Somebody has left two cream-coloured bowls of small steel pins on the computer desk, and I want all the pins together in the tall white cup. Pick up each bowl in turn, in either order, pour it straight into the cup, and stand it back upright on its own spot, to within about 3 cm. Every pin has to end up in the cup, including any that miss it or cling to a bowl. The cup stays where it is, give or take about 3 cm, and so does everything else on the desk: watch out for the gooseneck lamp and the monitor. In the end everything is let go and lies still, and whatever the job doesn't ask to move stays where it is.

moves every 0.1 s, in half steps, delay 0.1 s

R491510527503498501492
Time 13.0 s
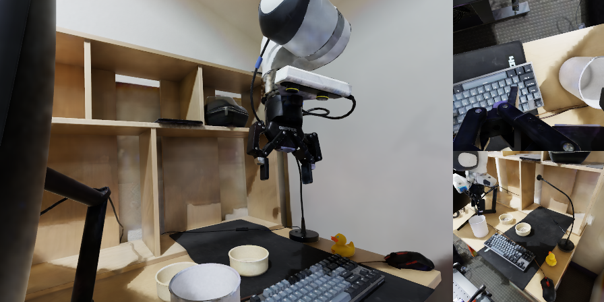C497 R527519347493597475406485468088e610414282

R481520552504494500492
R471530577511488502486
R465536596517482500492
R465538601519480499493
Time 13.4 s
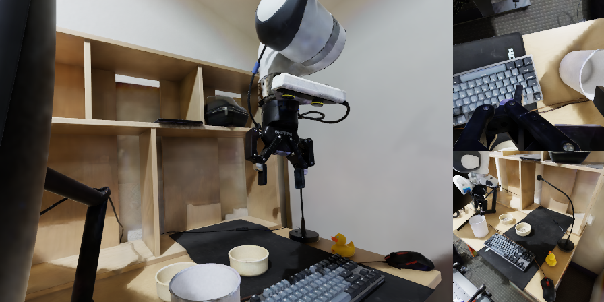C497 R525521351493597477407485466079e608414284

R466540602522478500492
R466542602522476502492
R466542602525476504493
R476530577518482502500
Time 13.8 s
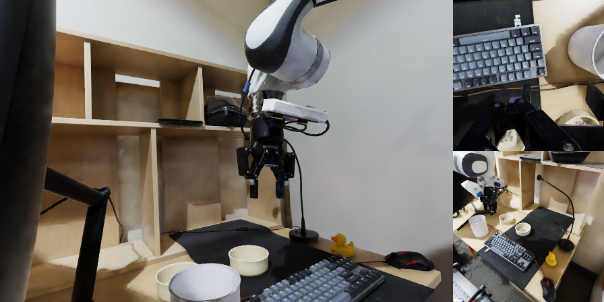C497 R520528365494599488412489455064e601415293

R475532576518480504492
R474536580521478505492
R472542590524476506492
R480534572518482504500
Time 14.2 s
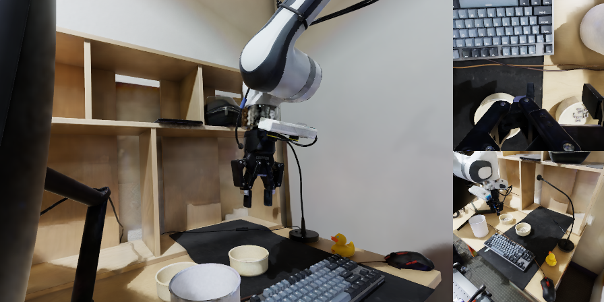C497 R516533373492600496416491447057e597416298

R479540574518482504492
R476546579521480505492
R473552587524476508494
R479542570519482506500
